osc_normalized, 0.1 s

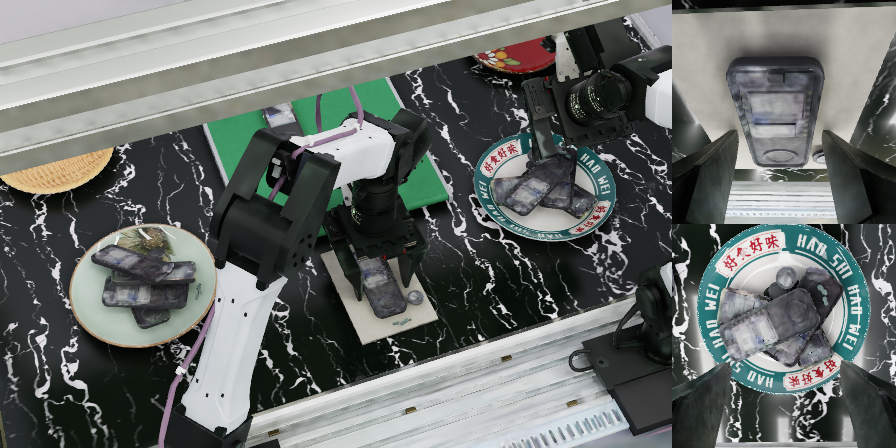R 268 -278 136, 56 0 -83, 0 -100 0, 77. L 214 5 18, -1 1 -100, 1 -100 -1, 62. Camera -522 323 1198, 57 -20 -80, -33 -94 0

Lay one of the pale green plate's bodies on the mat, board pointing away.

[0.000, 0.000, 0.000, 0.002, -0.011, 0.014, -0.81, -0.002, -0.001, 0.017, 0.000, 0.000, 0.000, -0.48]
